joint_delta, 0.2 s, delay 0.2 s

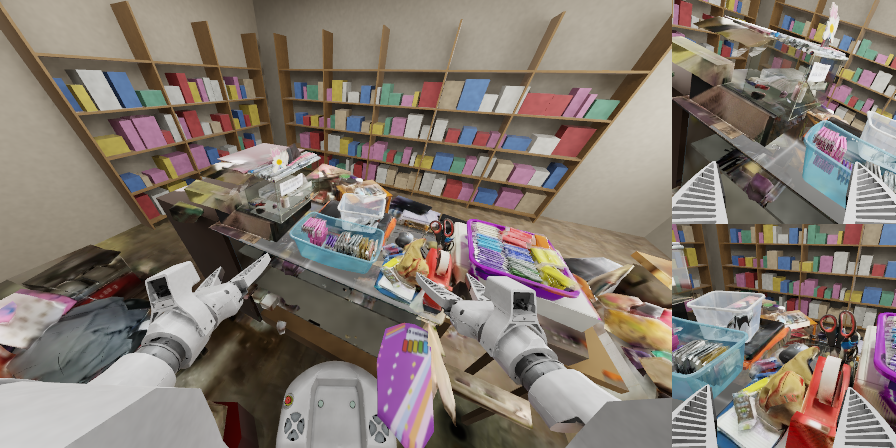R joints -143 3 9 -166 6 -25 7, 229 -256 185, 93 1 -37, 1 -100 -1, 119. L joints 140 -18 -9 -168 -16 30 -12, 236 260 208, 94 0 -33, 11 -95 31, 119. Base. Camera -95 26 593, 80 0 -60, 2 -100 2

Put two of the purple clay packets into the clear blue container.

R500500500500500500500498 L500500500500500500500499 B502499501
